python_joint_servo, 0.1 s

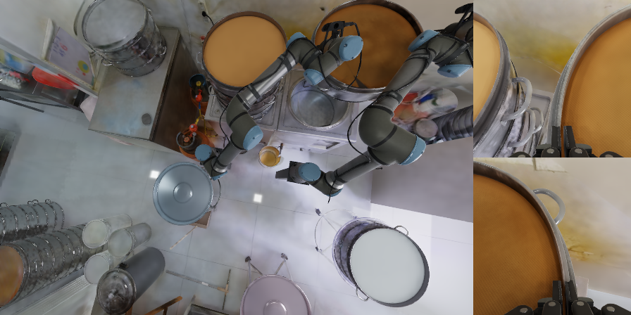R joints -115 -120 -51 -63 117 -31, 741 -707 558, 68 18 -71, 25 -97 0, 7. L joints -134 -131 -31 -84 127 -51, 618 -211 555, 68 19 -71, 26 -97 -1, 6. Camera -118 -3 1308, 12 12 -99, 19 -98 -10
right.servo_j([-2.008, -2.098, -0.889, -1.107, 2.033, -0.542])
right.gripper.move(0.007)
left.servo_j([-2.346, -2.290, -0.536, -1.460, 2.213, -0.893])
left.gripper.move(0.006)

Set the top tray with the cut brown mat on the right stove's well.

right.servo_j([-2.004, -2.156, -0.973, -0.999, 2.089, -0.627])
right.gripper.move(0.000)
left.servo_j([-2.386, -2.252, -0.756, -1.362, 2.263, -1.044])
left.gripper.move(0.000)
